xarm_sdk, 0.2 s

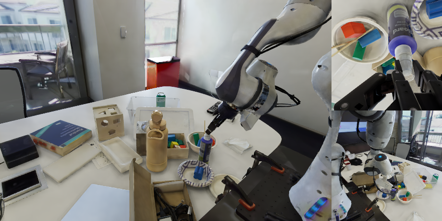R 411 -87 187, 42 8 -91, -18 98 0, 22. Camera 37 527 630, 65 -61 -46, -67 -74 4
arm.set_servo_cartesian([411.1, -87.2, 186.8, 180.0, 25.1, -169.8])
arm.set_gripper_position(214)

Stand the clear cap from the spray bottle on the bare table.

arm.set_servo_cartesian([411.0, -87.3, 201.9, 179.9, 24.9, -170.0])
arm.set_gripper_position(3)
